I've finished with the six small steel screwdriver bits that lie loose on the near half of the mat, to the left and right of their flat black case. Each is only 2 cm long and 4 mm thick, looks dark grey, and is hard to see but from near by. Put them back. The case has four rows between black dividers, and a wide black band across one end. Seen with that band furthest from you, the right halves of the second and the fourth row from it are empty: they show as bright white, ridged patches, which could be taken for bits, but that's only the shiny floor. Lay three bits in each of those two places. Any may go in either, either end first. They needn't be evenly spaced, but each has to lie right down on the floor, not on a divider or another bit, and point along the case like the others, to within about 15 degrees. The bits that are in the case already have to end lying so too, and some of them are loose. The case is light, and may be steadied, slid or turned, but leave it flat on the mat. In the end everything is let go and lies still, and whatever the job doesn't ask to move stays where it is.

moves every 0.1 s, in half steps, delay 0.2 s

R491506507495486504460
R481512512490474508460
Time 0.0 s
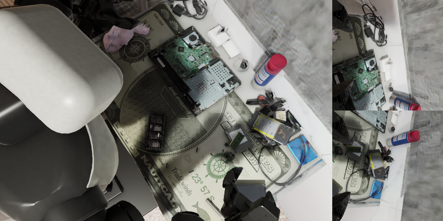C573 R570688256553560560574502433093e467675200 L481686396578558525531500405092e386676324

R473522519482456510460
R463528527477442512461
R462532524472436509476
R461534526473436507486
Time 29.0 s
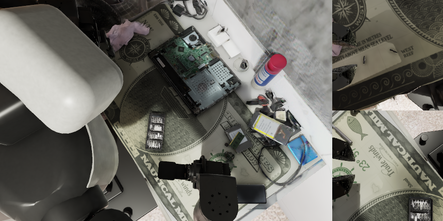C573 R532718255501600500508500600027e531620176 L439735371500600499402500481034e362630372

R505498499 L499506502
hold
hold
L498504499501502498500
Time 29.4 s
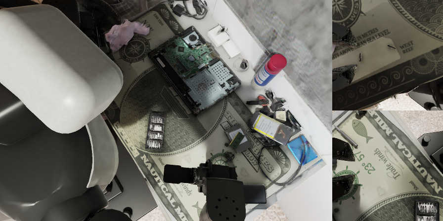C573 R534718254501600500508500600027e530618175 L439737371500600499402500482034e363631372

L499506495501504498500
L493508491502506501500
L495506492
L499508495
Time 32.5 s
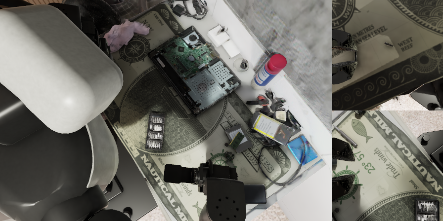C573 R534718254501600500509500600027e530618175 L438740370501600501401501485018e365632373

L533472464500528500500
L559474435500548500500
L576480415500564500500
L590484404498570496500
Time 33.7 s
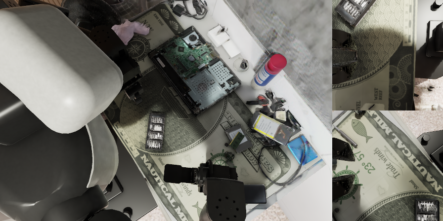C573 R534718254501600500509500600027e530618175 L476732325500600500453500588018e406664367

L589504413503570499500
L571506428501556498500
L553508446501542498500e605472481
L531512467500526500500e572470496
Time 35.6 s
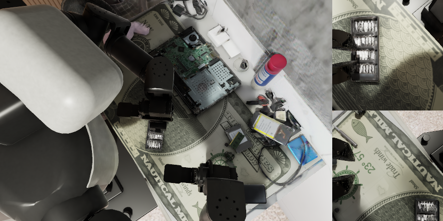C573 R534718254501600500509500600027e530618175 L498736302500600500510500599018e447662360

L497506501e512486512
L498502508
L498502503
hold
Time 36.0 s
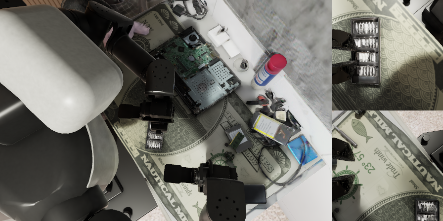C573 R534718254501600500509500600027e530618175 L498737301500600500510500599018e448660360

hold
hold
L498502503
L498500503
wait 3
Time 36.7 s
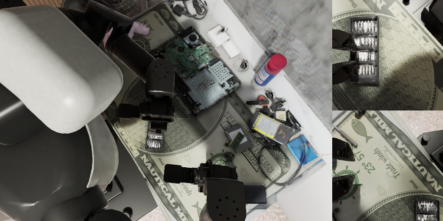C573 R534718254501600500509500600027e530618175 L498737302500600500510500600018e448660361

hold
L500500500500502500514
L500500500500502500508
L500500500500500500505
hold
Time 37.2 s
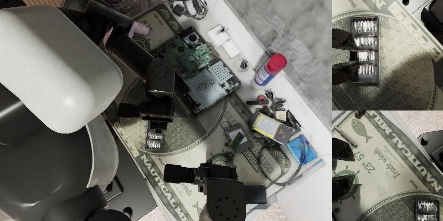C573 R534718254501600500509500600027e530618175 L498737302500600500511500599026e448660361

hold
hold
L498490499
L498480499
L497474521500496500500
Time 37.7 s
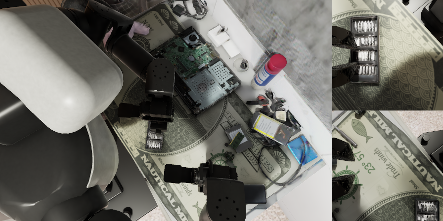C573 R534718254501600500509500600027e530618175 L497737302500600500511500599026e448660362

L494472545501492498500e484472546
L484478586501484498500e458464570
L473482612501480498500
L468492628503476499500
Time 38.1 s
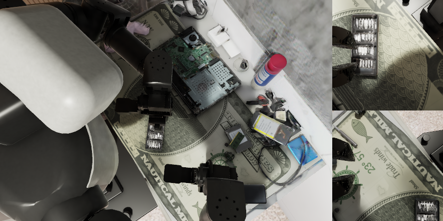C573 R534718254501600500509500600027e530618175 L495731309500600499505501600026e443656369

L470494624500476500500
L469500623500476500500
L469504626501476498500
L466512624501476498500
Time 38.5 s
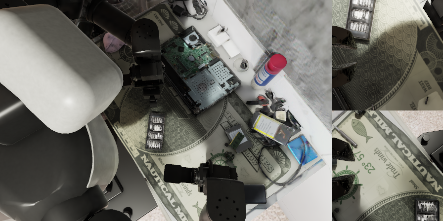C573 R534718254501600500509500600027e530618175 L489731335500600499488501599026e428649381

L466518624502476501500
L472524598502482501500
L481526570502486501500
L487524537499492502500
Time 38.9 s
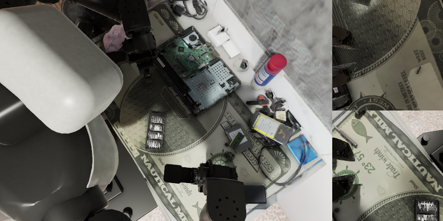C573 R534718254501600500509500600027e530618175 L483734358501600500474500596026e417643387

L494522522
L498512508
L499504502
hold
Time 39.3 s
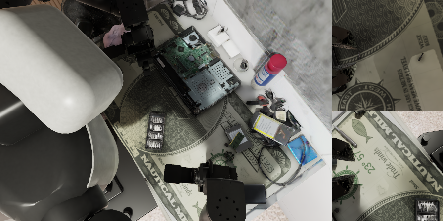C573 R534718254501600500509500600027e530618175 L481738363500600499470501595026e415642388

hold
L500504496500512500507
L497508493500524500507
L499506495501522498505
L500506500503510499500
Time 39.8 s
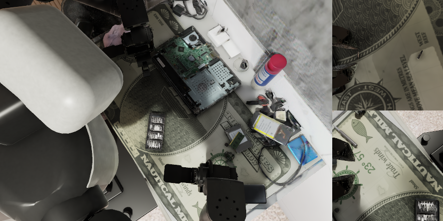C573 R534718254501600500509500600027e530618175 L481739362500600499479501598031e415642388

L501508498
L501506498
L500504500
L500504500
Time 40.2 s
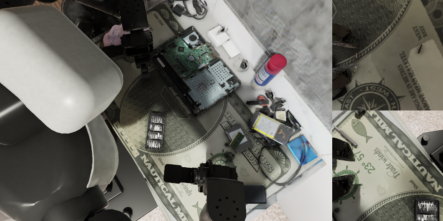C573 R534718254501600500509500600027e530618175 L481740362500600500483500599032e416643387

L500506500
L498506499
L498506499
L500506500
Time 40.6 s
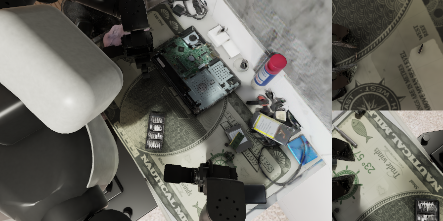C573 R534718254501600500509500600027e530618175 L481741362500600500483500599032e417643387

L500500500
hold
hold
hold
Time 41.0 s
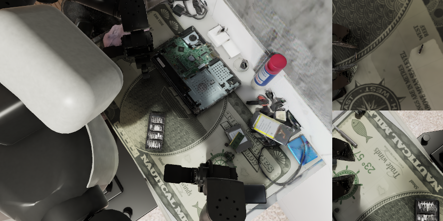C573 R534718254501600500509500600027e530618175 L481741362500600500483500599032e417643387

hold
L500500500500500500482
L500500500500500500482
L499502502500500500486
L499502502500500500494
hold
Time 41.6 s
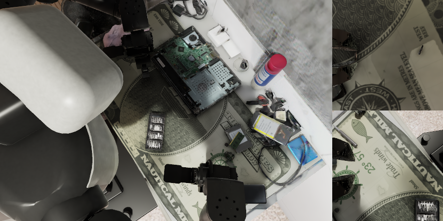C573 R534718254501600500509500600027e530618175 L481741361500600500483500599018e417643387

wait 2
L499492502500500500506
L499482502
L505472484500502500500
L512468465501506498500
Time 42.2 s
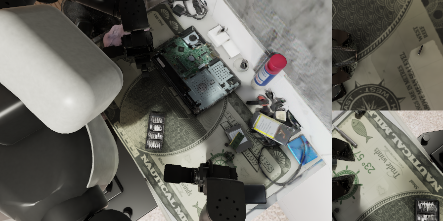C573 R534718254501600500509500600027e530618175 L481740361500600500483500599018e417643387

L523472423499512497500
L529476392498514499500
L532482375498516499500
L531486377498518499500
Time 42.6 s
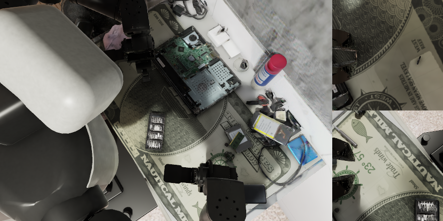C573 R534718254501600500509500600027e530618175 L485734346500600501490499599018e423646384

L528490375497518501500
L530492378498518499500
L530498378498516499500
L530502378498516499500
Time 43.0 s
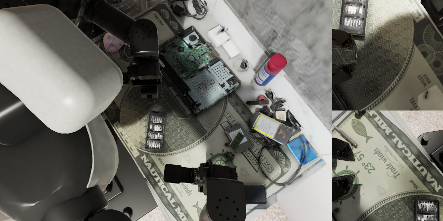C573 R534718254501600500509500600027e530618175 L490732324500600501500499600018e434652377

L523508402497514501500
L515512428497510501500
L511514462
L504514477
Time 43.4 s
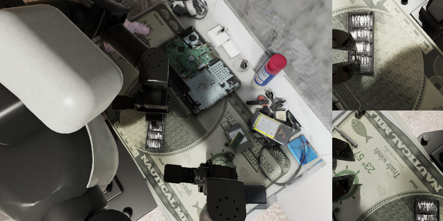C573 R534718254501600500509500600027e530618175 L495734305500600500510500600018e445657367

L501510491
L499502495e508492502
Le509492505
hold
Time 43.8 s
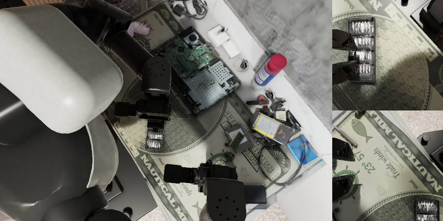C573 R534718254501600500509500600027e530618175 L495736302500600499510501600018e447658364

hold
hold
L502504501
L502510501500502500500
L502510501
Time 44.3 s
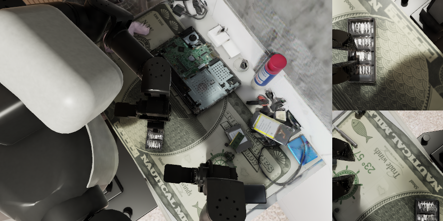C573 R534718254501600500509500600027e530618175 L495736302500600499510501599018e448658364

L501508498
L501504498
hold
hold
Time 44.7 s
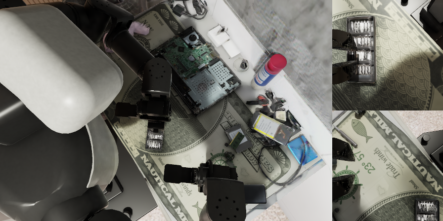C573 R534718254501600500509500600027e530618175 L496737302500600499511501599018e448658364

hold
hold
L499500497
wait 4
L500500500500500500514
L500500500500500500508
L500500500500500500505
hold
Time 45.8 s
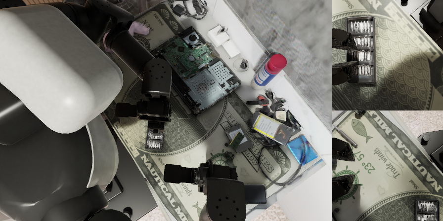C573 R534718254501600500509500600027e530618175 L496737302500600499511501599026e448658364

hold
hold
L500490500
L500480500
L485472517
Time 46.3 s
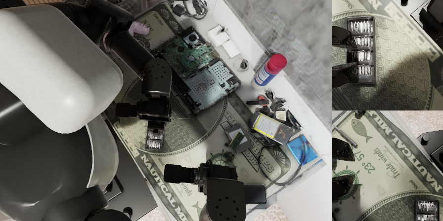C573 R534718254501600500509500600027e530618175 L495737302500600499511501599026e448657365

L470472538501502498500
L441478572
L419482594500504500500e414460582
L404492606500506500500e398452581
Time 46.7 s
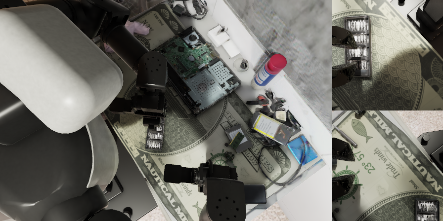C573 R534718254501600500509500600027e530618175 L489732308500600500513500599026e441654371

L404494606503506499500
L404500603502504501500
L405504602500504500500
L404512603502504501500
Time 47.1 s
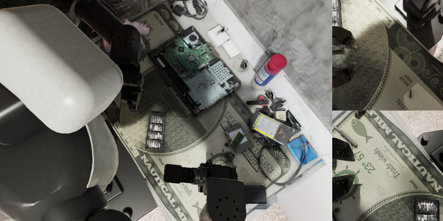C573 R534718254501600500509500600027e530618175 L468731331501600499518501598026e418644385

L404516603502504501500
L424520581
L442520559
L466520529499502502500
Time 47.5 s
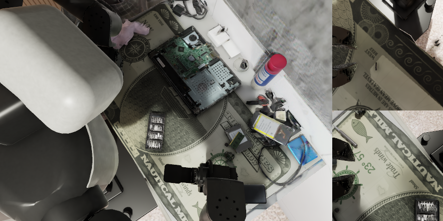C573 R534718254501600500509500600027e530618175 L453735348501600500520500598026e402635390

L481520517
L491512507
L493504503
hold
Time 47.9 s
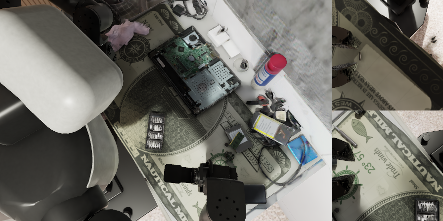C573 R534718254501600500509500600027e530618175 L448738352500600500522500598026e397632390

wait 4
L496504502502498501507
L496508502502500501507
L497508498500500500505
L498508496
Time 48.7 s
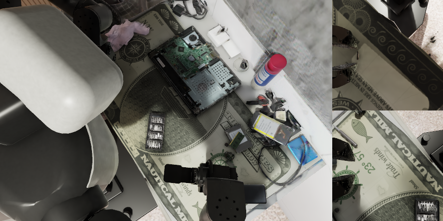C573 R534718254501600500509500600027e530618175 L448739353500600501521499598031e396632390

L499510497
L498508499
L500506496
L500506496
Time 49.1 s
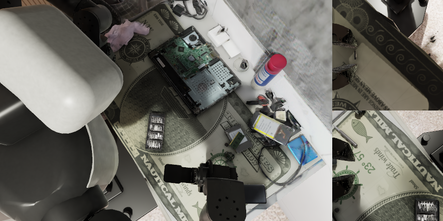C573 R534718254501600500509500600027e530618175 L447741353500600500521500598032e396632390

L502506497
L500500500
hold
L500498500
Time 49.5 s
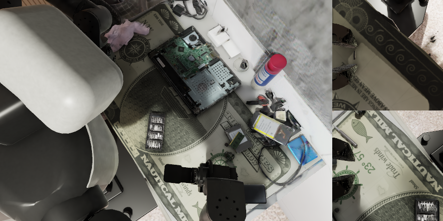C573 R534718254501600500509500600027e530618175 L447741353500600500521500598033e396633390

L500496500
hold
hold
hold
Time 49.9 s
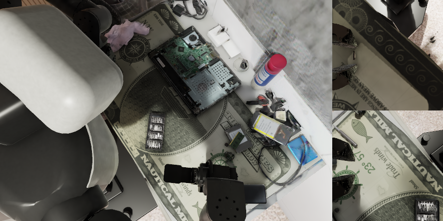C573 R534718254501600500509500600027e530618175 L447741353500600500520500598033e396632390

L502498501500500500482
L502498501500500500482
L502500501501500498486
L502500501501500498495
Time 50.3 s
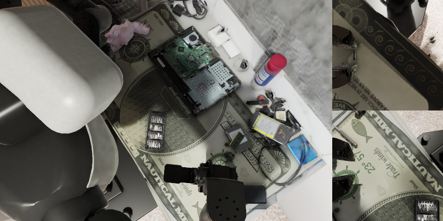C573 R534718254501600500509500600027e530618175 L447741353500600500521500598020e396632390

hold
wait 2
L498490499500500500506
L500480500
L518474485
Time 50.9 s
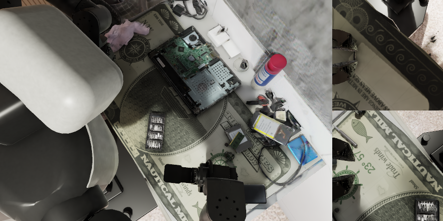C573 R534718254501600500509500600027e530618175 L447740352500600500520500598018e396632390

L535470469500498500500
L566474432498498499500
L588480415501496498500
L597486399499496497500
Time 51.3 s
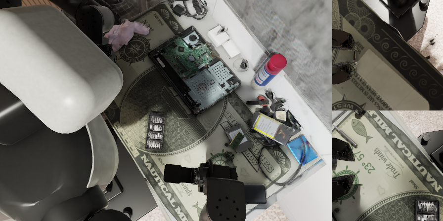C573 R534718254501600500509500600027e530618175 L452734346499600501519499598018e403636389

L594490397499496497500
L594494397
L591498398498498499500
L593502399498496499500e601550432
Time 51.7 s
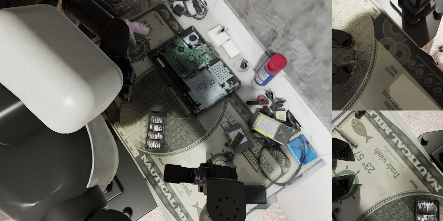C573 R534718254501600500509500600027e530618175 L471732326500600501515499599018e422648382

L591506398498496499500e598542426
L573510416
L553512438500498500500
L531514467
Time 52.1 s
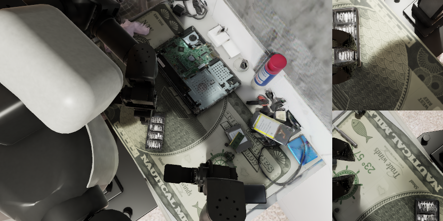C573 R534718254501600500509500600027e530618175 L488733307500600500513500599018e440656371

L518514481
L509510493e513494498
L505504496e510492503
hold
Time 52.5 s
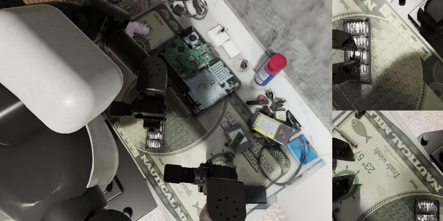C573 R534718254501600500509500600027e530618175 L492735302500600500511500599018e446658365

hold
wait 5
L500504500500498500500
L501510498
L498510499
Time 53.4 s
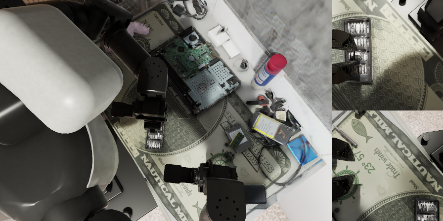C573 R534718254501600500509500600027e530618175 L493735302500600500511500599018e447657365

L497508498
L498504499
hold
hold
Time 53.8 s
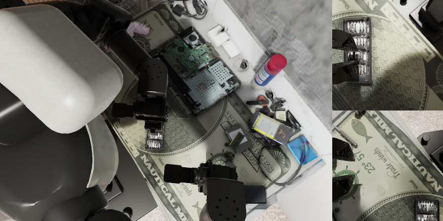C573 R534718254501600500509500600027e530618175 L493737302500600500511500599018e447657365

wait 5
L500500500498498499514
L500500500498498499508
L499500502500500500505
hold
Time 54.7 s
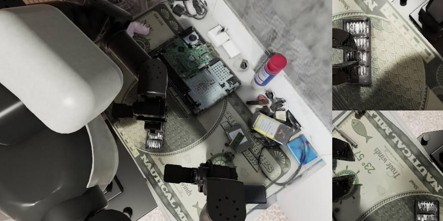C573 R534718254501600500509500600027e530618175 L493737302500600500510500599026e447658365

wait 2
L500490500
L500480500
L508472495
L514470492
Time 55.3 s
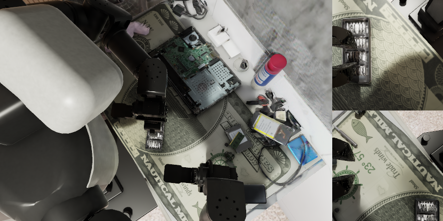C573 R534718254501600500509500600027e530618175 L492735301500600500511500599027e447657365

L533472476
L547472460e558476476
L545480464e556472480
L536490475
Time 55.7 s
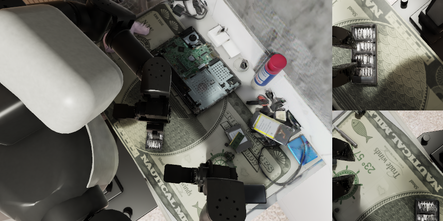C573 R534718254501600500509500600027e530618175 L498730297500600499510501599027e452655363

L521498484
L513498487
L506500494
Le508490502
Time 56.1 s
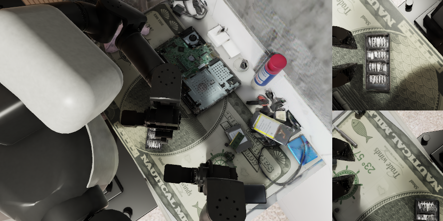C573 R534718254501600500509500600027e530618175 L503728293500600500511500599027e459652360

Le506490506
hold
hold
hold
